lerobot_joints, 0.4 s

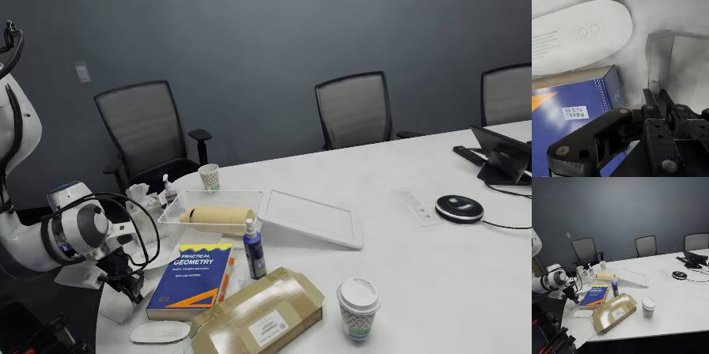R joints 41 43 -19 -143 -27 183 41, 374 132 44, 4 -18 -98, -19 97 -18, 9. Camera 121 -518 665, 72 51 -47, 53 -84 -12
{"j1.pos": 40.7, "j2.pos": 42.5, "j3.pos": -19.2, "j4.pos": -143.3, "j5.pos": -27.3, "j6.pos": 182.7, "j7.pos": 40.8, "grip.pos": 10}

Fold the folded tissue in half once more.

{"j1.pos": 49.2, "j2.pos": 39.1, "j3.pos": -25.3, "j4.pos": -146.0, "j5.pos": -29.7, "j6.pos": 179.1, "j7.pos": 39.7, "grip.pos": 0}
